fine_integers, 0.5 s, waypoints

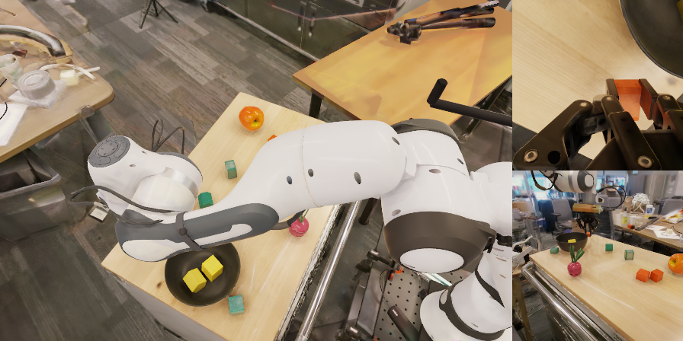R 694 205 54, -3 3 -100, -59 81 4, 27. Camera 345 392 815, 26 -52 -81, -89 -45 0
69383,20463,5426,9671,-29675,-558,2718

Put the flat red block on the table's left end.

70364,23415,3026,9232,-30036,-28,31
